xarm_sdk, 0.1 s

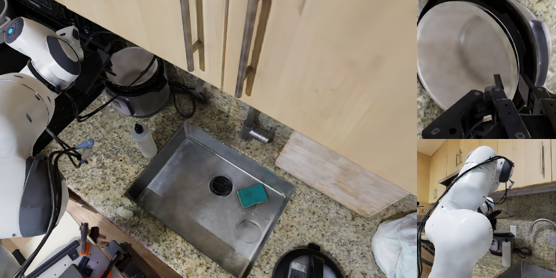R 575 431 389, 47 -1 -88, -88 1 -47, 26. Camera 328 -242 1135, 34 29 -89, 65 -76 0
arm.set_servo_cartesian([574.8, 431.0, 388.7, -151.9, -0.3, -90.5])
arm.set_gripper_position(247)

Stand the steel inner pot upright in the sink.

arm.set_servo_cartesian([572.7, 431.7, 375.3, -152.0, 0.1, -90.3])
arm.set_gripper_position(249)
